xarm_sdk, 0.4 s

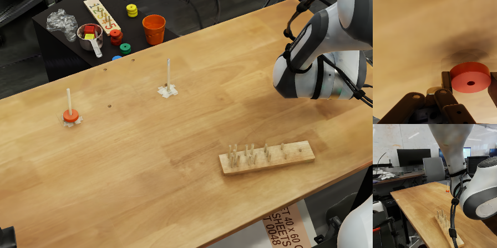R 626 -292 29, 47 -22 -86, 43 90 0, 37. Camera -156 437 1003, 59 -28 -76, -44 -90 0
arm.set_servo_cartesian([625.6, -292.5, 29.2, -179.9, 31.2, 154.8])
arm.set_gripper_position(371)

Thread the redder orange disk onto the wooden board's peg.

arm.set_servo_cartesian([581.3, -253.9, 77.2, -178.4, 29.7, 158.5])
arm.set_gripper_position(0)
